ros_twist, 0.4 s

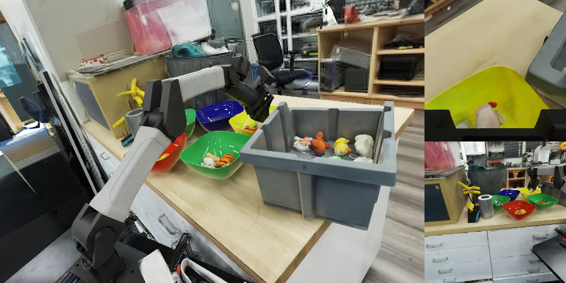R 620 -138 76, 50 -53 -68, -82 -54 -18, 34. Camera -103 -418 437, 71 52 -46, 48 -85 -22

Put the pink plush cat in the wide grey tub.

twist: {linear: {x: 0.001, y: 0.001, z: 0.014}, angular: {x: 0.00, y: -0.01, z: -0.01}}
gripper: {position: 0.030}
